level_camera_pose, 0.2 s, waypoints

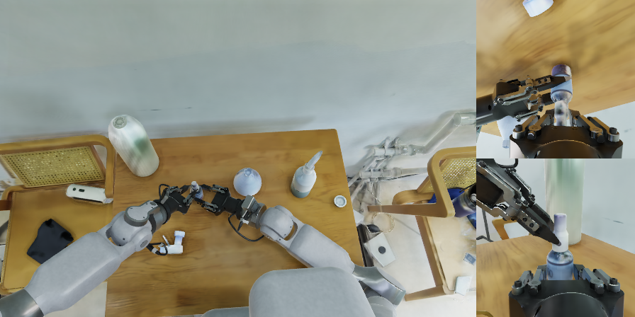R -143 1162 406, -87 26 42, 44 -1 90, 38. L -140 1108 396, 41 68 61, -83 -1 56, 21. Camera 1198, 0 91 41, 100 0 0
R464790352413526542544499590038 L465777349541568561417499556021

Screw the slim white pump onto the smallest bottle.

R464790351414527543544500590000 L465777349548567556425499566000
